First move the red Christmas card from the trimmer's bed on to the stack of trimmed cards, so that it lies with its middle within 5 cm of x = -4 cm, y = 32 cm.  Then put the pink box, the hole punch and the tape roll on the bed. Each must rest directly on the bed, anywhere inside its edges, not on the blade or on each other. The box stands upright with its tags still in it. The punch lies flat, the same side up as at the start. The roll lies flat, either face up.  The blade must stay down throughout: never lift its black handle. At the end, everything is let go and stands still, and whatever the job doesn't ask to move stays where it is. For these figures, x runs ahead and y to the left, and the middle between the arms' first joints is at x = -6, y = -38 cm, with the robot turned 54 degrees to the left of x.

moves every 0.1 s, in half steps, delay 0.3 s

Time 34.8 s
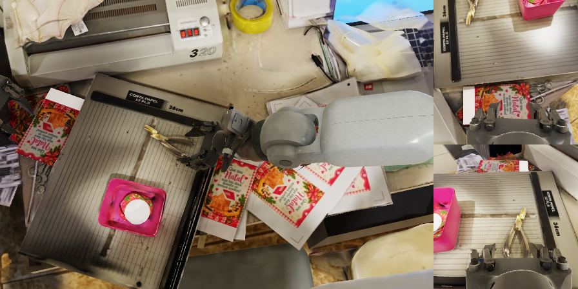C570 R476740334435574518528501596061e604638307 L395724340521597491460500408051e381633258

R554488621504528502495
R552490621504528502493
R553492619504528502495
R553494617502528502492
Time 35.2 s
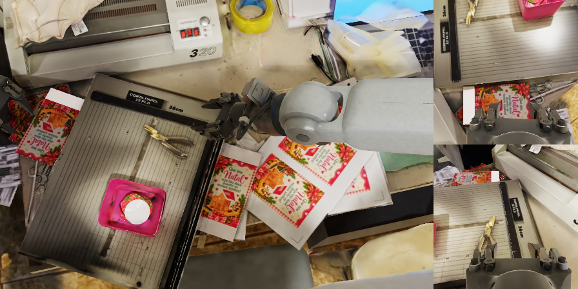C570 R486731353438573530544500590054e610633304 L395724340521597491460500408051e381633258

R553494617502528502494
R549496618504528502492
R545498614504526502495
R543506614502526502494
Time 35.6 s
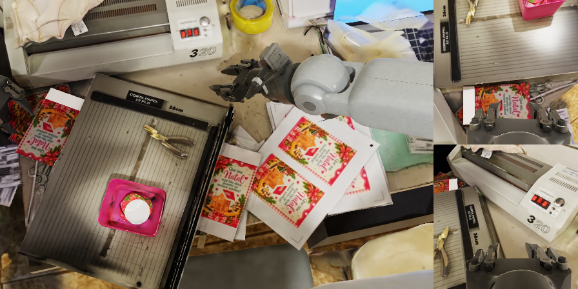C570 R496731373443572541559501581046e611634304 L395724340521597491460500408051e381633258

R541510616502526502500
R533518611502526500500
R528522604502524500500
R515518576502518502500
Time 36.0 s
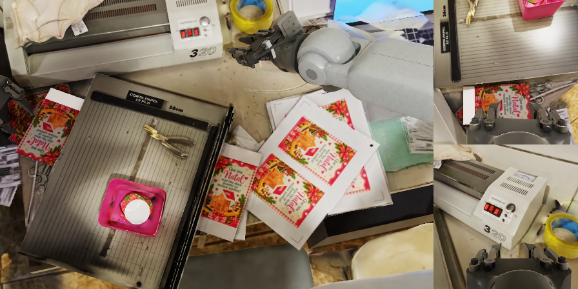C570 R507732399452570553574500567038e606637306 L395724340521597491460500408051e381633258

R510514552502512502500
R501506524
R497500510
R496496502
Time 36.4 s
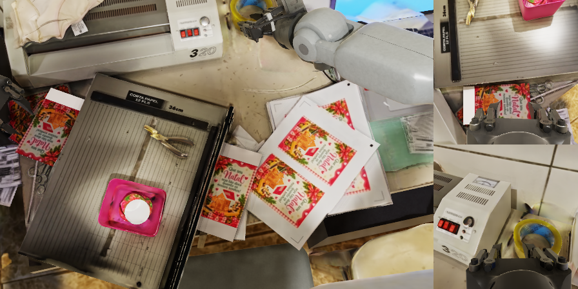C570 R512736414459570559582500557038e599640309 L395724340521597491460500408051e381633258

R498496500
R498496502
hold
hold
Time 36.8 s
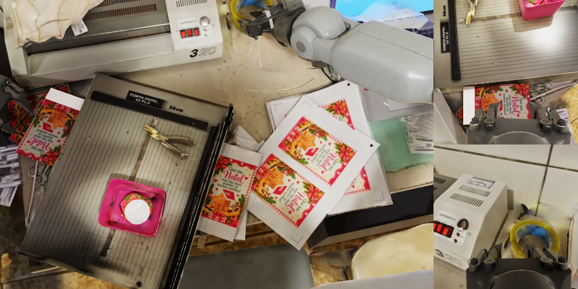C570 R512736416460570560583500556038e597642310 L395724340521597491460500408051e381633258

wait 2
R495510509
R490522521
R485534528
R482540532
R483538526
R486534518
R486532514
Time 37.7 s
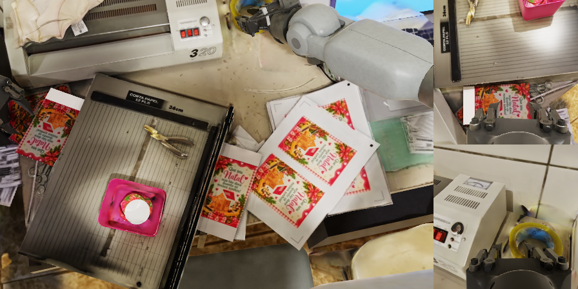C570 R509741421459569560583501556038e592645312 L395724340521597491460500408051e381633258

R488532515
R488532513
R489530511
R493518505500500498462
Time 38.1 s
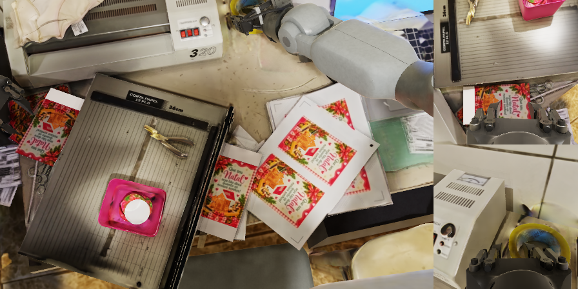C570 R507747425459569560583501555038e585649313 L395724340521597491460500408051e381633258

R498508500500500498462
R500502500500500500474
R500502500500500500481
R500504498500498500481
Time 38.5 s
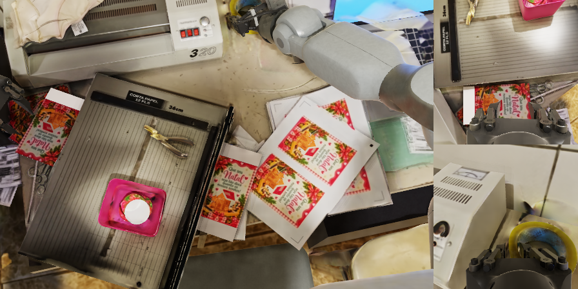C570 R506750426460569560583500555019e580652313 L395724340521597491460500408051e381633258

R500504498500498500481
R503492490
R504478482
R505454472
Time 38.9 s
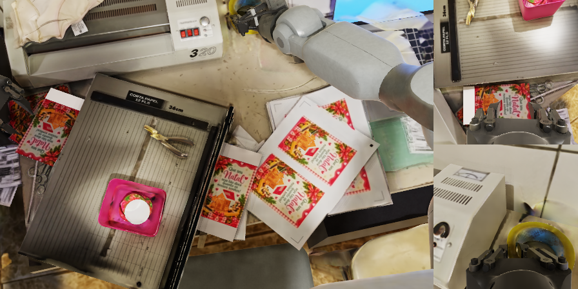C570 R505750427459569560583501556019e582651313 L395724340521597491460500408051e381633258

R507432471
R507434479
R506448487
R504470496
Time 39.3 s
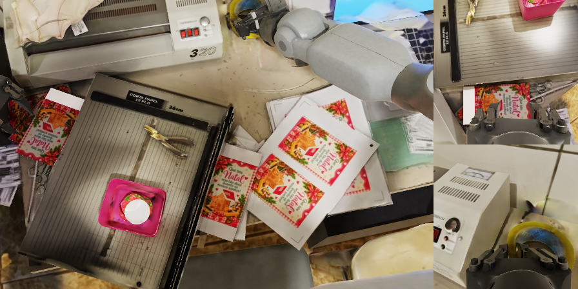C570 R506744420460570559583500556019e587648313 L395724340521597491460500408051e381633258

R502484502
R502490504
R500490504
R500490504
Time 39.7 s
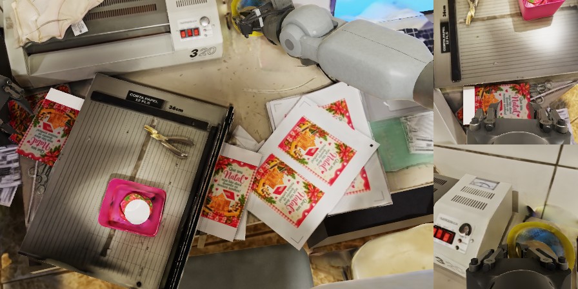C570 R507739418459570559583501556019e592644312 L395724340521597491460500408051e381633258

R499490506
R500492504
R500496502
hold
hold
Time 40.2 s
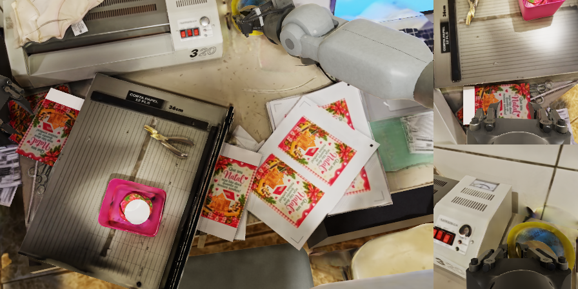C570 R507738419459569560583501556019e592643312 L395724340521597491460500408051e381633258

hold
R501486488
R503474474
R506452448
R510436431
R496430413
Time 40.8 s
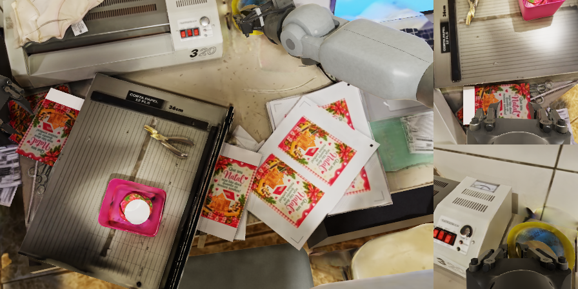C570 R507736416459569560583500556019e596641311 L395724340521597491460500408051e381633258

R483434407500496500490
R447460405498484500490
R426480413500474500490
R413500419500472500490
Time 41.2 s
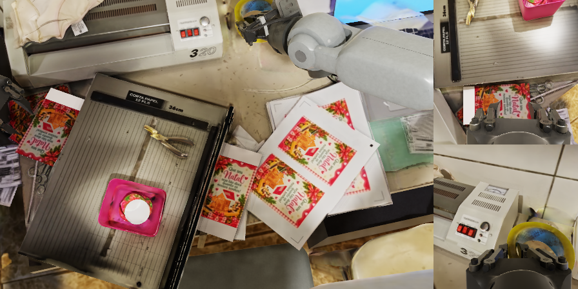C570 R507724401460569560583500556019e604636307 L395724340521597491460500408051e381633258

R407512421498472500490
R401516420498472500490
R401518420500472500490
R399520418500472500490
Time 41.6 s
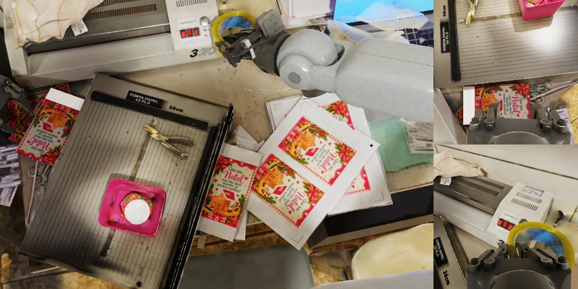C570 R491721385450569552572500570019e604634307 L395724340521597491460500408051e381633258

R399520418498472500490
R399518418498472500490
R401518420498472500490
R403520420498472498490
